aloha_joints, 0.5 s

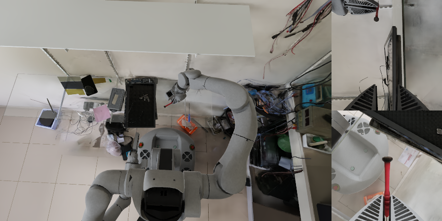R joints 37 -20 -135 -85 41 -7 47, 508 -32 77, -4 18 -98, 82 56 7, 8. L joints 127 18 18 -99 78 19 52, 271 198 40, 100 -6 0, 0 4 -100, 30. Camera 35 -5 1269, 32 2 -95, 5 -100 0
[2.216, 0.322, 0.309, -1.735, 1.363, 0.337, 0.905, 0.25, 0.643, -0.344, -2.358, -1.492, 0.712, -0.128, 0.825, 0.07]

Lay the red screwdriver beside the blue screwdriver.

[2.216, 0.322, 0.309, -1.735, 1.363, 0.337, 0.905, 0.26, 0.569, -0.357, -2.344, -1.344, 0.435, 0.294, 0.909, 0.00]
